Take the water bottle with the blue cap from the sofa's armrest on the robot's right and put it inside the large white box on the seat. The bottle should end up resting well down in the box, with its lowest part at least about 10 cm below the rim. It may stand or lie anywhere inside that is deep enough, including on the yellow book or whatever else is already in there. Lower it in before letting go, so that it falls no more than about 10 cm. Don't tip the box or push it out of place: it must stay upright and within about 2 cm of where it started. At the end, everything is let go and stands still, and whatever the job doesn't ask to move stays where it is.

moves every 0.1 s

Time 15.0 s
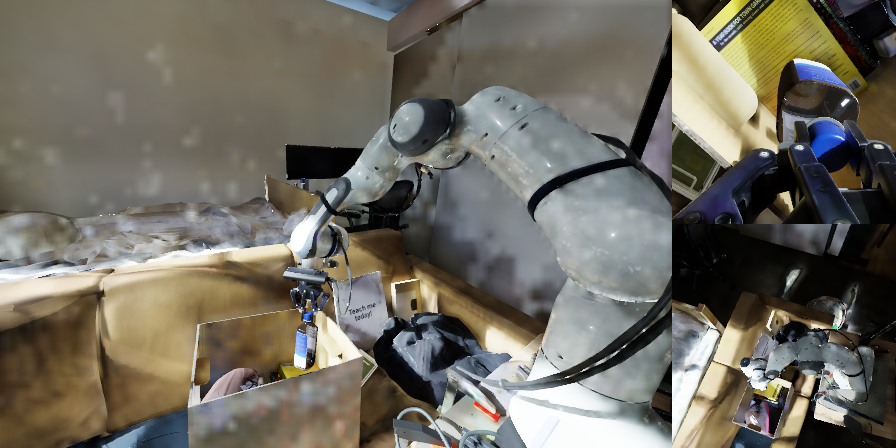C516 R477632418492596474403498525030e549490378

R498514506502498497490
R498512506502498497490
R498512506502498497490
R498511504502498498490
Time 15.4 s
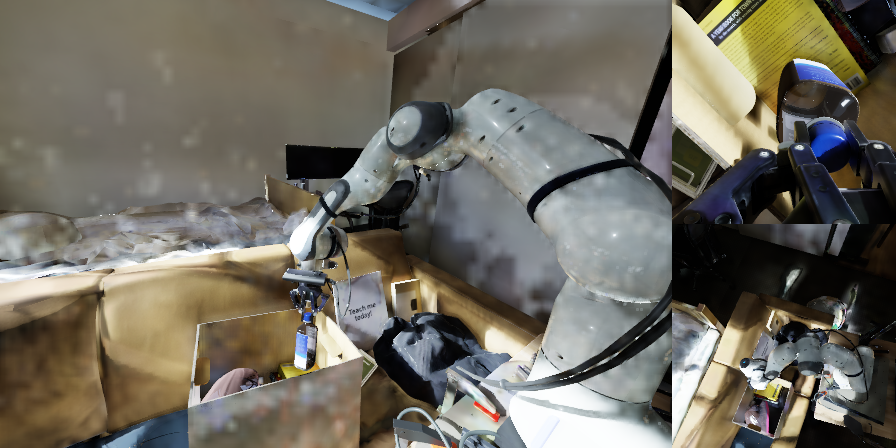C516 R477634419493597476403499523030e548491378

R499508502
R500504501
hold
R501498501
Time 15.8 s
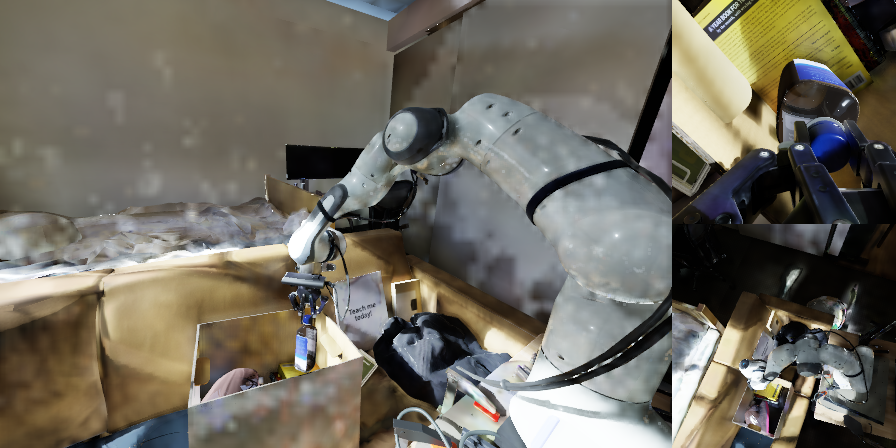C516 R476637420494597476402499522030e547494379

R501497500
R501497499
R502498498
R502498498
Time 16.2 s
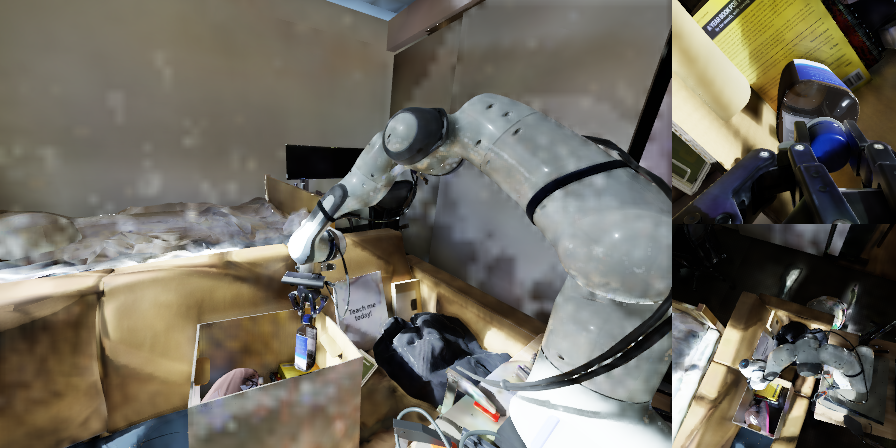C516 R476636420494597477403499523030e547494379

R502498498
R502498498
R502498498
R502497498499500499535
R501496498499500499535
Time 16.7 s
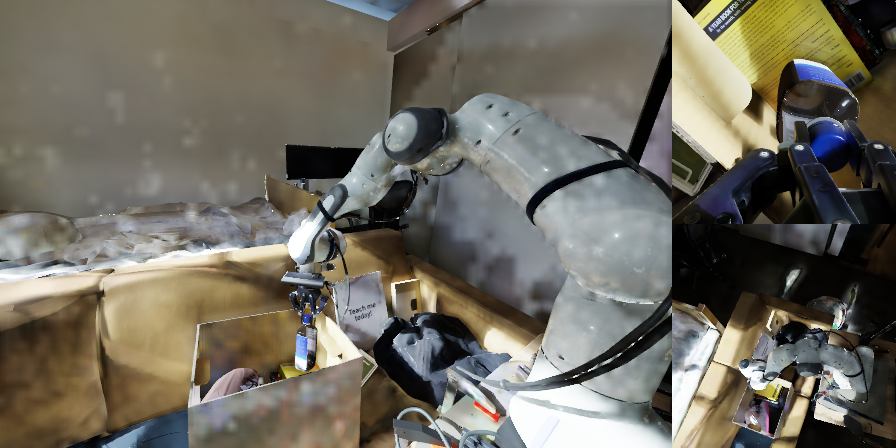C516 R476636420494597476403500523034e547494379

R501495499500500500535
R500495500500500500525
R500495499500500500517
R501496498500500500508
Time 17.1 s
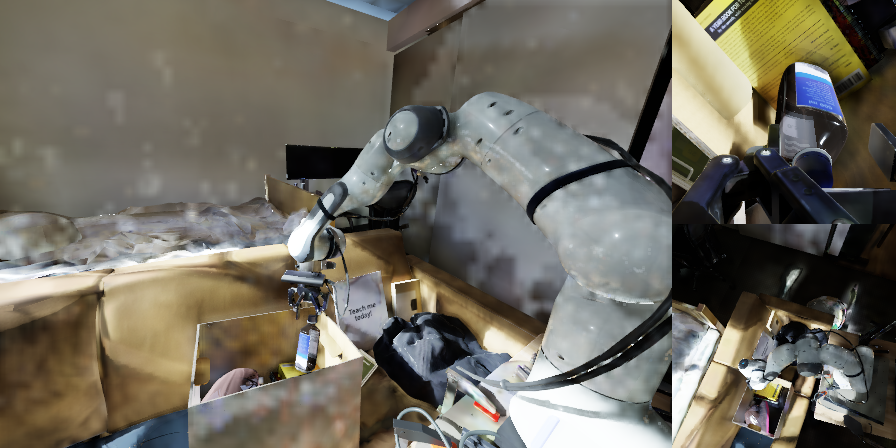C516 R476635420495597476403500523065e547492378

R501485498
R501474497
R502453496499500500524
R503436495499500500524
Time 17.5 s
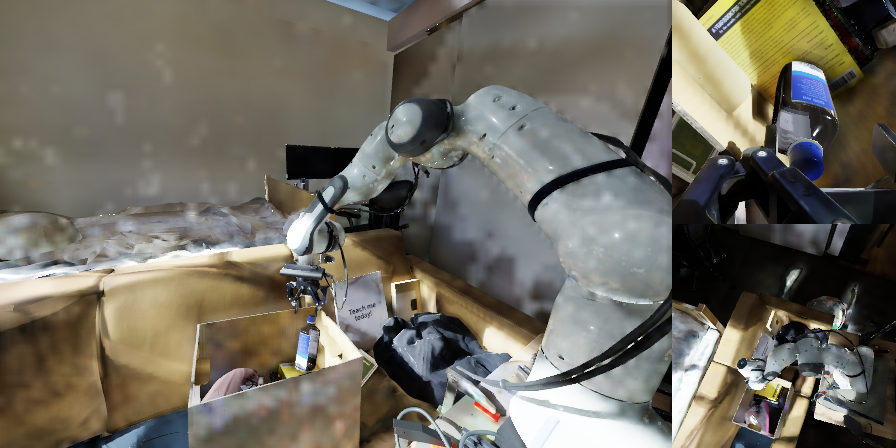C516 R475628421495597477403500523073e548488377

R504424495499500500521
R505419494499500501512
R506429492
R506440490
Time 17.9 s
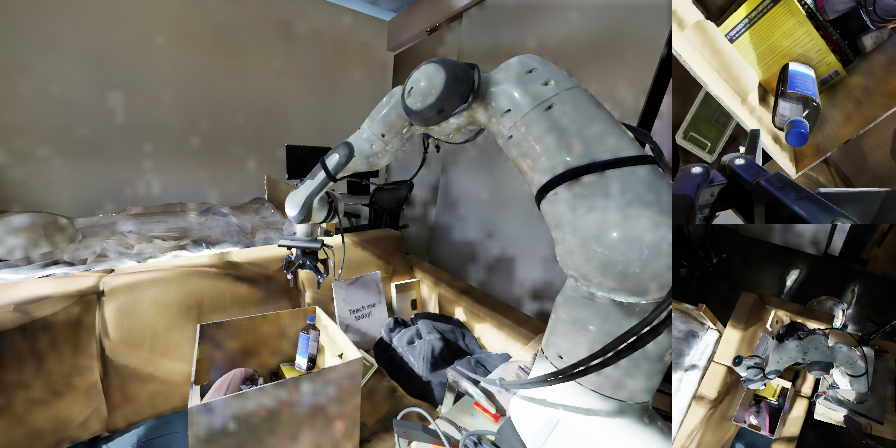C516 R475605422496597477402501522088e553476371

R505464490
R504484490
R502498491
R501504492498502502500
